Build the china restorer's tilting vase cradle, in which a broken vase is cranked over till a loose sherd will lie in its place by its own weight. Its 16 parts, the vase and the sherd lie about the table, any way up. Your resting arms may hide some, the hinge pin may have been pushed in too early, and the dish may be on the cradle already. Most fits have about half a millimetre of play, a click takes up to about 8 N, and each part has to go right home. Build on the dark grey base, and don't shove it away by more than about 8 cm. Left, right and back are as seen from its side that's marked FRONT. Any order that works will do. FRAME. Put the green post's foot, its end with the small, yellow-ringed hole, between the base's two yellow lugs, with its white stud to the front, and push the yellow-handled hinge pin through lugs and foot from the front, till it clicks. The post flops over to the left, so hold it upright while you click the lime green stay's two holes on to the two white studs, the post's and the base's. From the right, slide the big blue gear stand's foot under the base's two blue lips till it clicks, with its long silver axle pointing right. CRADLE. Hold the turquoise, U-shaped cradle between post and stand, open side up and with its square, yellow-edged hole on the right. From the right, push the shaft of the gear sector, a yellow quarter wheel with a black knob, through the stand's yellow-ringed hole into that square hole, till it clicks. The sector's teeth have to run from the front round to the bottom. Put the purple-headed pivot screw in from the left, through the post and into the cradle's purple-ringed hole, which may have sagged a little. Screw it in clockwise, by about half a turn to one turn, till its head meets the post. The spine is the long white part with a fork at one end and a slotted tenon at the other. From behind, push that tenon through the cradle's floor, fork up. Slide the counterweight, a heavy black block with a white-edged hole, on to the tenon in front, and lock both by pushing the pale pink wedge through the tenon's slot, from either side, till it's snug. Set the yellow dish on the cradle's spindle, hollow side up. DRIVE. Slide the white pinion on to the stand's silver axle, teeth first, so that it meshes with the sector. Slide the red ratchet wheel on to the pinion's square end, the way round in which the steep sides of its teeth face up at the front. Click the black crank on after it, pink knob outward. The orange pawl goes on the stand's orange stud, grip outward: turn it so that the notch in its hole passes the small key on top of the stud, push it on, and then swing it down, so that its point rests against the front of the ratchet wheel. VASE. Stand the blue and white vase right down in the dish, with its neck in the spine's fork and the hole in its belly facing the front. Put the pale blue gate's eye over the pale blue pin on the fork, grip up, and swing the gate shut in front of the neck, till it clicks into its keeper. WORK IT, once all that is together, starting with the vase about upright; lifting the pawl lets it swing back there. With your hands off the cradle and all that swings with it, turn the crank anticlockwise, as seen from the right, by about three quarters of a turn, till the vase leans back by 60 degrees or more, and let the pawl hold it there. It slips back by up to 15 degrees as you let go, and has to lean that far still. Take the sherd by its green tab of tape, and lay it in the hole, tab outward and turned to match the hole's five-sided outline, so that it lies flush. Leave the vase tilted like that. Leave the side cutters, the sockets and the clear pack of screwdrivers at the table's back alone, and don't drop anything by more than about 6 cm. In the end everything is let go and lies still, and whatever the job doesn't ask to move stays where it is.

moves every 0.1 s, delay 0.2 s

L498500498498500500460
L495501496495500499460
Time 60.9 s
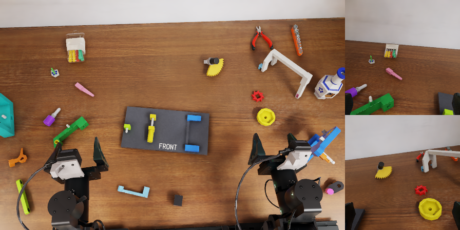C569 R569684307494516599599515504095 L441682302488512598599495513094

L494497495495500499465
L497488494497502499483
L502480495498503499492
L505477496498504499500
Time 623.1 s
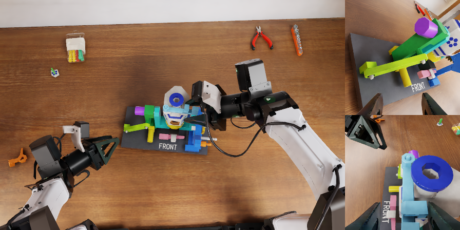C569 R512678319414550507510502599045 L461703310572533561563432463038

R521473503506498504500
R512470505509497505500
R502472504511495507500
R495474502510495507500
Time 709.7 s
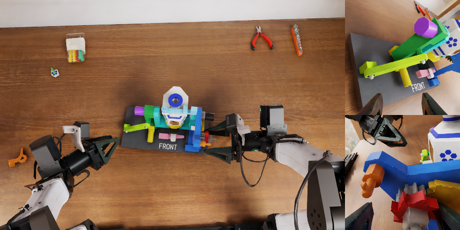C569 R526697305402517504508523597060 L461703310572533561563432463038

R511493509508500501500
R511492509508500501500
R510492510511500501500
R510492510511500501500
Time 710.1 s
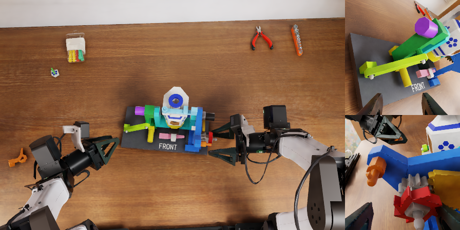C569 R529697304402518504509528596060 L461703310572533561563432463038

R511493510510500501500
R508494510510500501500
R505494510511500500500
R503494509508501500500
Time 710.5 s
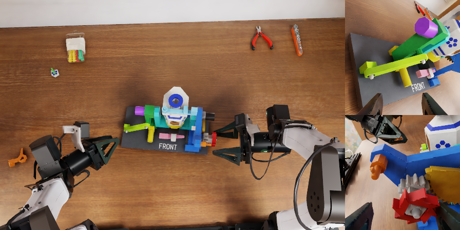C569 R531697304402517504508527596060 L461703310572533561563432463038

R503494509505501500500
R503494508503501501500
R503494508503501501500
R502496507503501500500
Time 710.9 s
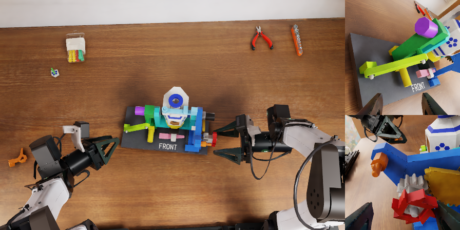C569 R532697305402517504508522597060 L461703310572533561563432463038

R501498504
R501499502
hold
hold
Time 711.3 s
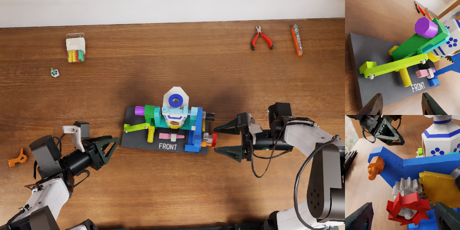C569 R532696306402517505508519598060 L461703310572533561563432463038

hold
hold
R511494500493502500500
R523487499486503499500
R520484496496497495500
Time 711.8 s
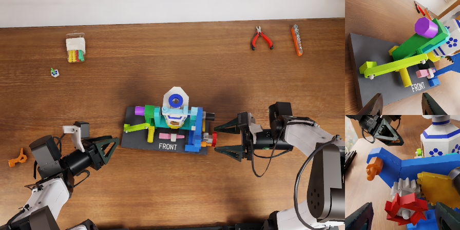C569 R533695306402517505509522597060 L461703310572533561563432463038

R511486490510488491500
R499494484519482489500
R493504482521481488500
R490507478518482488500
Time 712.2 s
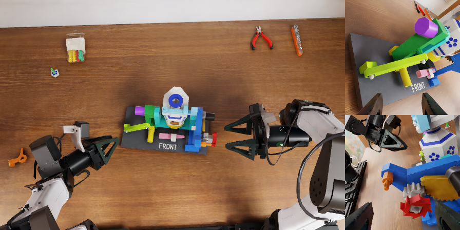C569 R539687306402519503509536593060 L461703310572533561563432463038

R489504476516484488500
R492497469510488489500
R494494459503492490500
R497498464498495492500
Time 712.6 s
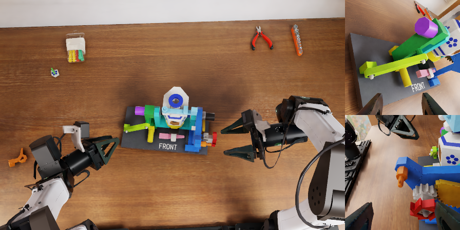C569 R536686301405529493498518598060 L461703310572533561563432463038

R500503489494501490500
R502506514491506488500
R502507528492508488500
R501503533494508490500
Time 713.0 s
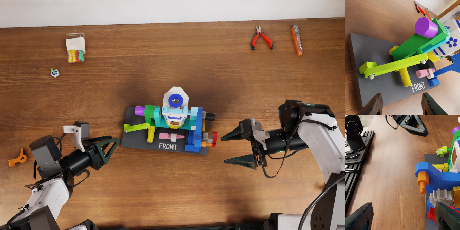C569 R536684297407537493498514599060 L461703310572533561563432463038

R501505530494507491500
R500507524493505493500
R503513510494504494500
R505516499496502496500
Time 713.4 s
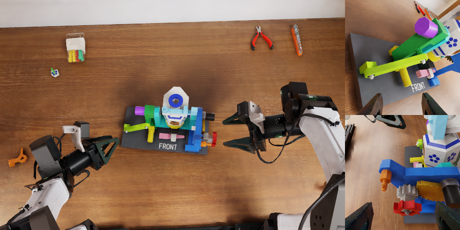C569 R537683308411545501508513599060 L461703310572533561563432463038

R506518493497502496500
R506519490497501497500
R507519488497501497500
R506516489498500498500
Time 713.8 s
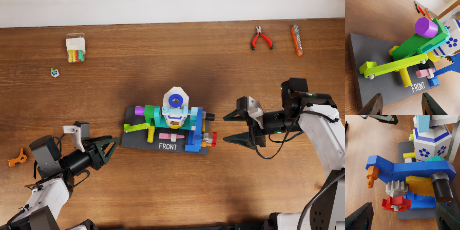C569 R538686310412548503511515598060 L461703310572533561563432463038

R505515489
R505515489500500498500
R505515489
R503512490
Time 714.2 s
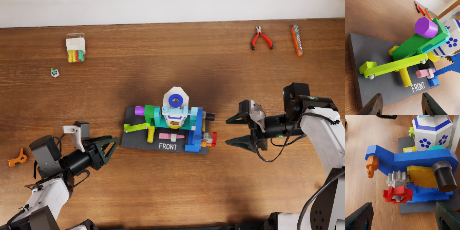C569 R540688309412548504513517598060 L461703310572533561563432463038

R502508492
R501508492
R501508492
R500508492
